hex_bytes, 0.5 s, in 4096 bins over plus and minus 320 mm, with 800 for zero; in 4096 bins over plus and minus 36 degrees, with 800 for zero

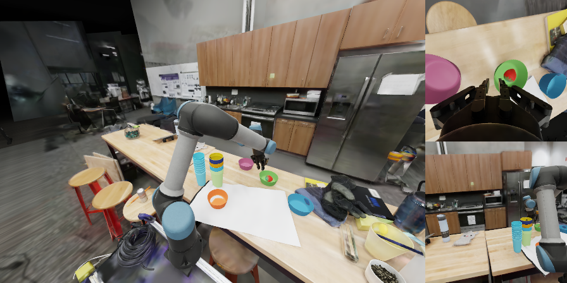R 305 598 773, 16 97 -19, 59 -25 -77, 25. Camera 678, -2 44 90, 100 5 0

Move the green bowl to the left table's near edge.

7FE8028B4800800800BD6
